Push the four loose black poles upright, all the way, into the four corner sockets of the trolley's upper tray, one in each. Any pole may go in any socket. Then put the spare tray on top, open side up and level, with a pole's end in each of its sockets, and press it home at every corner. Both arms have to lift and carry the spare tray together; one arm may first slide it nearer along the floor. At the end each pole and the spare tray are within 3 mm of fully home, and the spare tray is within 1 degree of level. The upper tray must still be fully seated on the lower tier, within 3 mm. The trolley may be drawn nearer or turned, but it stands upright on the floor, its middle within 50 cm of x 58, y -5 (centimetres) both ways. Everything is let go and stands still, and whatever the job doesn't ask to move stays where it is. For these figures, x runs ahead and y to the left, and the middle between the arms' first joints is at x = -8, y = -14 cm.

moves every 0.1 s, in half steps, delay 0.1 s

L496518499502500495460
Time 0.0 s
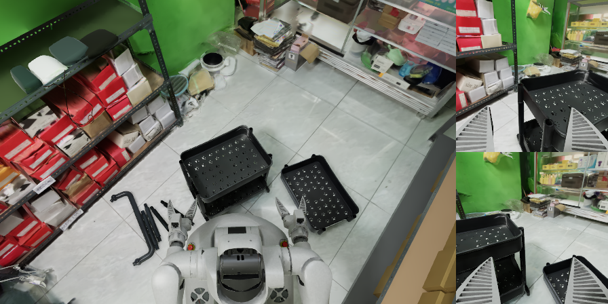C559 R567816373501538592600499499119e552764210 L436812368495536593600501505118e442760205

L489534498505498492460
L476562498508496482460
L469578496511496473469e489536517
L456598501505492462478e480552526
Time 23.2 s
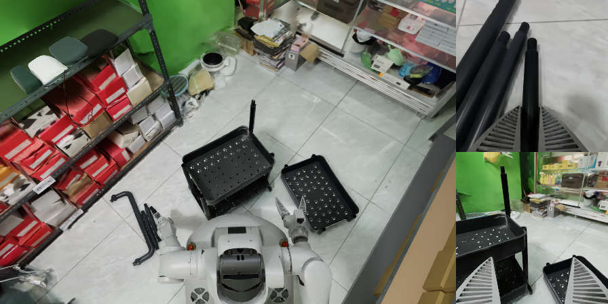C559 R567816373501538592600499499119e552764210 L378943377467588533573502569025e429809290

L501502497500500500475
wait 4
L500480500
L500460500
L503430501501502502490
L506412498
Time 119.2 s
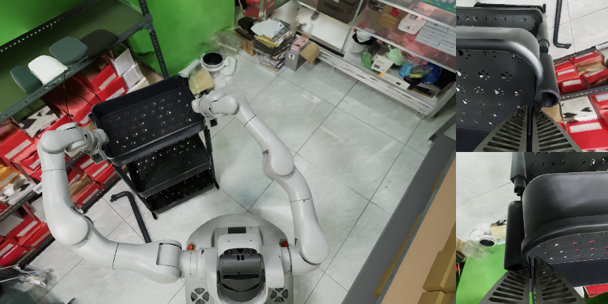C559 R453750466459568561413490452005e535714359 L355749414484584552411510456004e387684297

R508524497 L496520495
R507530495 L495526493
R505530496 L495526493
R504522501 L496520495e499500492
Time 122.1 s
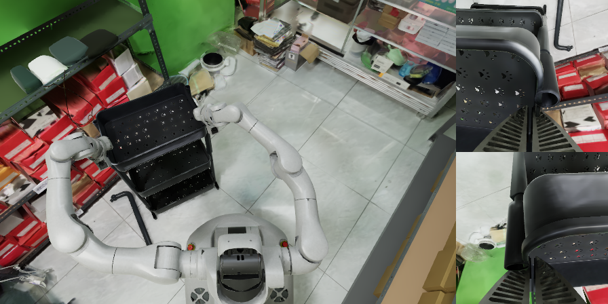C559 R454762464459568561413490452005e544723363 L355761413484584552411510456004e383691293

R504512505 L495514498
R503512503 L495512498
R504512505 L495514498
R504514505 L495514498
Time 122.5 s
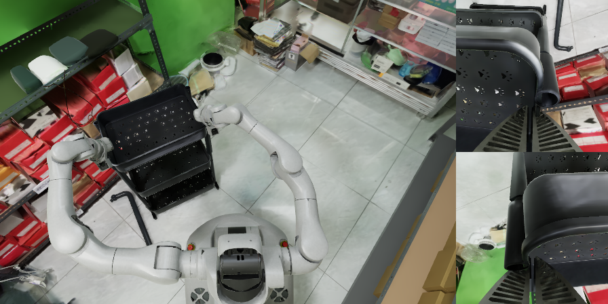C559 R454764464459568561413490452005e545725363 L355763413484584552411510456004e382692293

R503512503 L495512498
R503512503 L495512498
R504512505 L495514498
R504510505 L495512498
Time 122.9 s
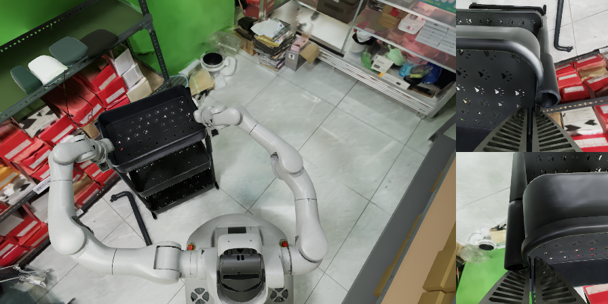C559 R454766464459568561413490452005e546726363 L355765413484584552411510456004e381693293

R503510503 L495510498
R503512503 L495512498e501498502
R505514502 L497514497
R500500500 L500500500500500500496
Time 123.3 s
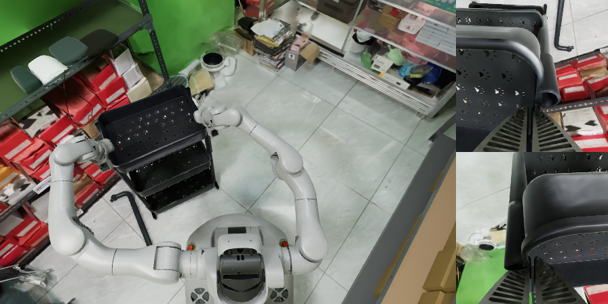C559 R454767465459567561413490452005e546727363 L355765413484583553411511456004e381694292

R500500500
hold
hold
hold
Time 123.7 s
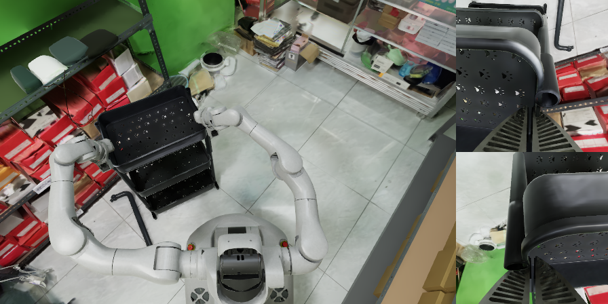C559 R454767465459568561412490453005e546727363 L355765413484583553411511456004e381694292

R500504500
R500506500
R500508500
R500510500
R500510500
R500512500
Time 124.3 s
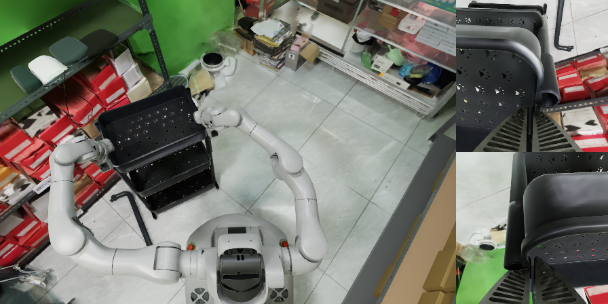C559 R454767465459567562412490453004e546727364 L355765413484583553411511456004e381694292

R500500500
hold
hold
hold
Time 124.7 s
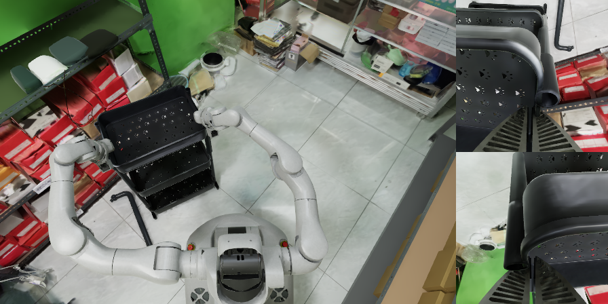C559 R454767465459567562412490453004e546727363 L355765414484583553411511456004e381694292

hold
R500502500500500500531 L500502500500500500532
R500502500500500500531 L500502500500500500532
R499502498500500500523 L500502500500500500524
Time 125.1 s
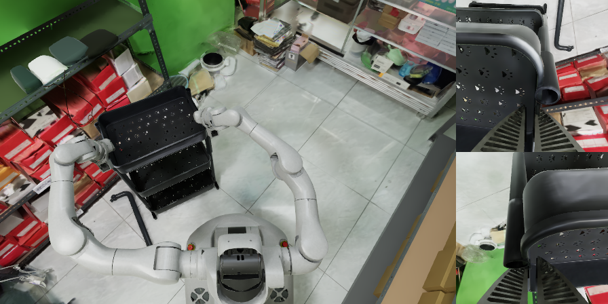C559 R454767465459567562412490453021e546727363 L354765414484583553411511456021e381694292

R499502498500500500505 L502502499500500500505
hold
hold
hold
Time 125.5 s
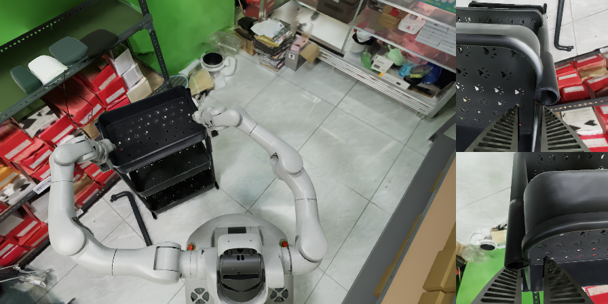C559 R454767465460567562412490453034e546727363 L354766413484583553411511456034e381693292

R497496499 L500496500
R498492501 L500492500
R500474500 L500476500
R499458496 L504462499
R497442497 L502448499
R495434498 L502442499
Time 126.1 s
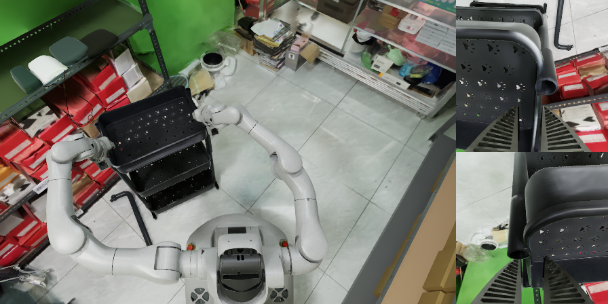C559 R455763465460568562412491454034e544724363 L354760413484583553411511456034e383690293

R494440496 L502448499
R494448494 L502460499
R494468496 L503478501
R494484496 L503492501
